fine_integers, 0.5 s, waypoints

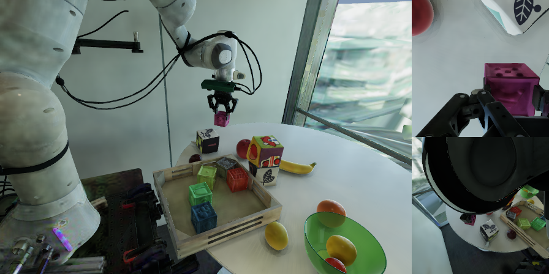R 578 326 120, 0 -1 -100, -68 73 0, 48. Camera 189 -450 480, 33 81 -48, 93 -36 2
57844,32552,11985,11524,-29182,82,4846

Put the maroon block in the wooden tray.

54992,23625,20468,14125,-27997,-1,826
